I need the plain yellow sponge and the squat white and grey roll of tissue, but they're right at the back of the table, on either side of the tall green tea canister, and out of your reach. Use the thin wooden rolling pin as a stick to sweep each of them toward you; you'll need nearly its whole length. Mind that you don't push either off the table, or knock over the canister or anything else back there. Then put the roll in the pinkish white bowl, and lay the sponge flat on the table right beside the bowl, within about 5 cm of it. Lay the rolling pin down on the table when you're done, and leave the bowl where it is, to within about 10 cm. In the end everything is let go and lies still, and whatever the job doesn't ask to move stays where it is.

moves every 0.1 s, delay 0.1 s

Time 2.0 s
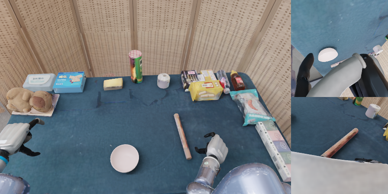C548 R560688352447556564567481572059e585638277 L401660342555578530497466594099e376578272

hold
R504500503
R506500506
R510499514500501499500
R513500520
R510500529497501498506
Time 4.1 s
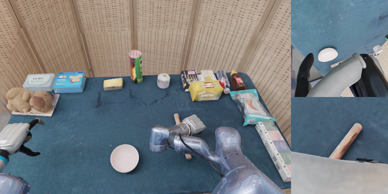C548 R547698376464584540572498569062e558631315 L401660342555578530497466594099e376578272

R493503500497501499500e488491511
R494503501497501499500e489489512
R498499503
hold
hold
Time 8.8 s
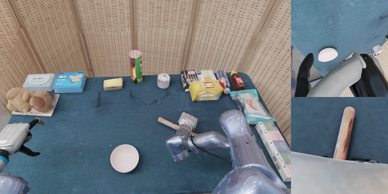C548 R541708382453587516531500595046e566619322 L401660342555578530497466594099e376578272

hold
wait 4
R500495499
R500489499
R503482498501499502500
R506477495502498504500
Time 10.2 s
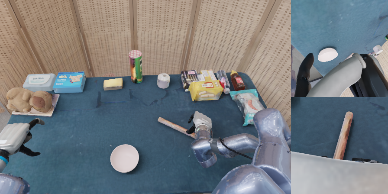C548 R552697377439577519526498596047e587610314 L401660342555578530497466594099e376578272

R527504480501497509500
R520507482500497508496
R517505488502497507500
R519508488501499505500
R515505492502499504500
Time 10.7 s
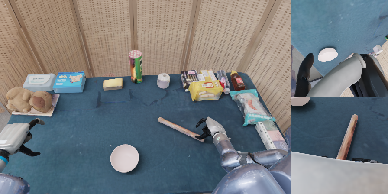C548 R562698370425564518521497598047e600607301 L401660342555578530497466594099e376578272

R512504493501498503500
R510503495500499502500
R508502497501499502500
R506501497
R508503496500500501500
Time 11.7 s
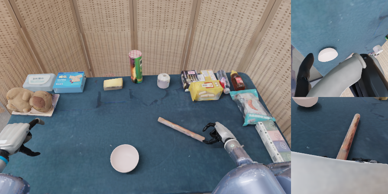C548 R569699366419556517518496598047e603607292 L401660342555578530497466594099e376578272

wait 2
R499503501500499501500
R499507501
R500513500
R499515501500499500500
R500515501
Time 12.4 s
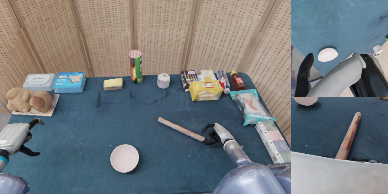C548 R568703366418555516517496598047e602610292 L401660342555578530497466594099e376578272

R501514501
R500510500
R500506500
R500503501501500499460
R499501501500500500460
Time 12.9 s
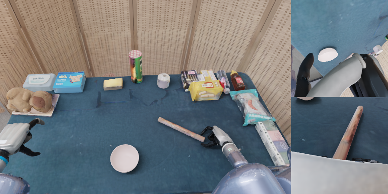C548 R569708366418555516517496598036e600614292 L401660342555578530497466594099e376578272

R499500500500500500481
R499500500500500500481
R499500500500500500481
R499493500
R499487500
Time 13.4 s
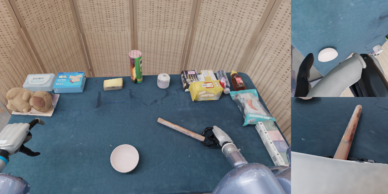C548 R569708366419556516517496598025e601614292 L401660342555578530497466594099e376578272

R498473501
R497462502
R495457503
R493457501
R494474501
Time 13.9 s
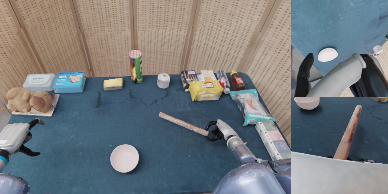C548 R570693366419557516517496598025e605602293 L401660342555578530497466594099e376578272

R494491502
R498499500
hold
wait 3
R502495508501500497490
R504491515501500495490
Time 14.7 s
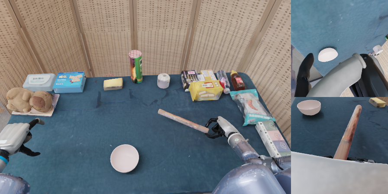C548 R569688366419556516517496598025e606596294 L401660342555578530497466594099e376578272

R507480529503501490490
R511475539503502486490
R510468547504501485490
R511468547504501483490
R512467548504501483490
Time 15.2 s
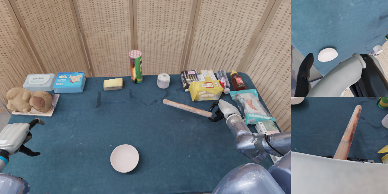C548 R575678383435573521518488598025e600588304 L401660342555578530497466594099e376578272

R512468549504501483490
R514467550505501482490
R515468549504502482490
R514474542503502485490
R509479535503501488490
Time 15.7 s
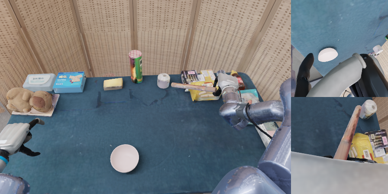C548 R581662408461588528515476596025e589581318 L401660342555578530497466594099e376578272

R509485529503502489490
R506490519502501493490
R502497517502501493490
R501503519501502491490
R497503519501501492490
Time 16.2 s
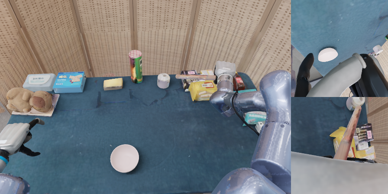C548 R583658420477592532513470595025e581582324 L401660342555578530497466594099e376578272

R500499517502501493490
R502499509502501495490
R500501506501501497490
R499504505501501497490
R497505505501500497490
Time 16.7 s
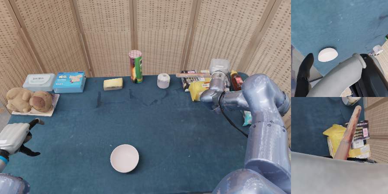C548 R581659426486593534511467594025e574588328 L401660342555578530497466594099e376578272

R499504505500500497490
R499503505500501497490
R498504505501501497490
R498503504
R501500502
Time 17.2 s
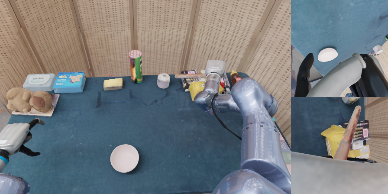C548 R579662428490593535510466594025e571593329 L401660342555578530497466594099e376578272

R502499501
hold
hold
R499503503
R496506505
R491511510
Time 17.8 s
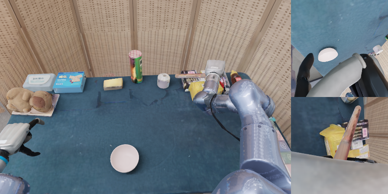C548 R579663429490593535510466593025e568595329 L401660342555578530497466594099e376578273

R489514515501501499490
R486516517 L505501503500501501500
R487514518 L510502507499502501500
R486511513501501504490 L520504513498504501500
R484509507501501507490 L526505517498505503500
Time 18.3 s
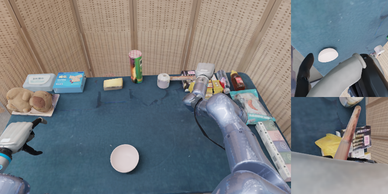C548 R571672435490593535510466594025e558607330 L404660343554579528499467594099e376578274

R483508500500500508490 L530505520498506503500
R481510494499499510490 L531506520497506503500
R482510492498499510490 L530506519497506503500
R482512489497498509490 L531506519497506502500
R481511487498498509490 L530506520497506503500
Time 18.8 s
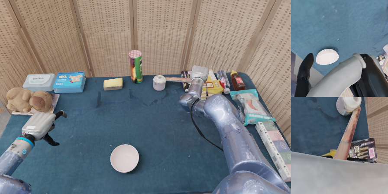C548 R562677433475591533515469594025e557608330 L418664354551584518512472595099e377580284

R481511486498498509490 L531506520497506503500
R487509490498499506490 L522504513498504501500
R488508489498499506490 L522505513498504501500
R486508485498499508490 L526507517498505504500
R483510482497499508490 L532506520498507503500
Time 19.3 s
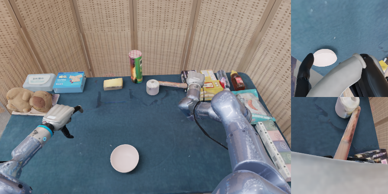C548 R555681427463588530516475595025e561605330 L430667363547588510522477595099e381582295

R487507488497499505490 L521505513498504501500
R488506487498499505490 L519506513498504503500
R487506484498499506490 L525509517497505504500
R484510480497498507490 L532508520497506503500
R488506487498498505490 L521506513498504502500
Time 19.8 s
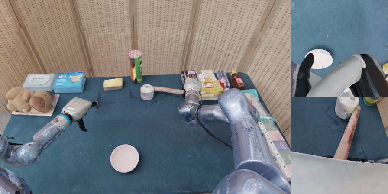C548 R548685419453585525516480597025e565603329 L443670372542591502532483593099e387583307

R490505486498499504490 L520507513498504502500
R488504483498499505490 L524511517498505504500
R484506479497499505490 L531511519498507504500
R489504486498499503490 L521507512498505502500
R489503486498499504490 L520507512498504502500
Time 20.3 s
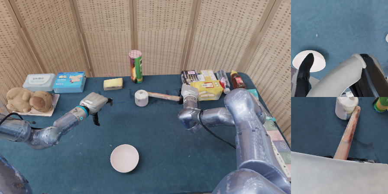C548 R542687411446582521515486598025e568602328 L454675380537593495541488590099e397585318

R489503482498499504490 L524511516497505503500
R485505479497498505490 L531511518497507504500
R489504485497498503490 L520507512498504503500
R489503482497499503490 L520508511498504502500
R486503475497499505490 L524512516497505503500
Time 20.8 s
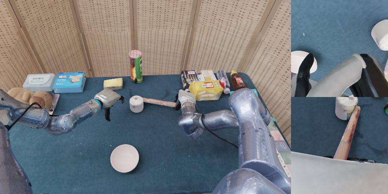C548 R537689403441579516514491599025e571602327 L465679388531594489549494587099e407586325

R486504477497498504490 L522508513498505503500
R491499480497499503490 L520507510498504503500
R493494479497499503490 L520509512498504503500
R505485482498500502490 L514505507499503501500
R516477487 L505501501
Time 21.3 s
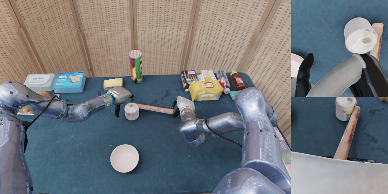C548 R533688392436576511512496599025e575599326 L475684395526595483555500583099e417588330

R514484494
R513488491
R519483489
R527479489
R513490491
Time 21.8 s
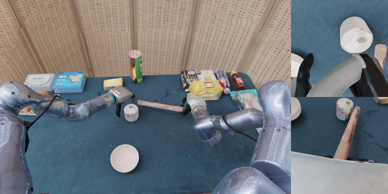C548 R544678388436576511513496599025e584589322 L475684395526595483556500583099e418588330

R511492492
R514489491
R518488492
R512492492
R509494494
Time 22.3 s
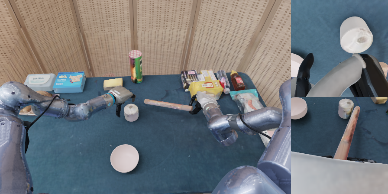C548 R551672385436576511513496599025e590582317 L475684395526595483556500583099e418588330

R506496495
R505496496
R505496496
R505497497
R504498497
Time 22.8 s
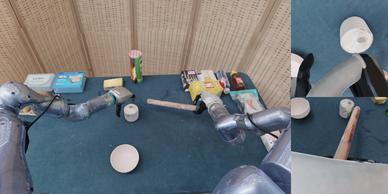C548 R555669383436576511513496599025e593578314 L475684395526595483556500583099e418588330

R504497497
R505497497
R503498498
hold
hold
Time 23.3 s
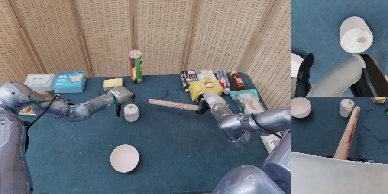C548 R557668382436576511513497599025e594577312 L475684395526595483556500583099e418589330

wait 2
L504504505
L508508509
L515515513
L519521517
L513525511
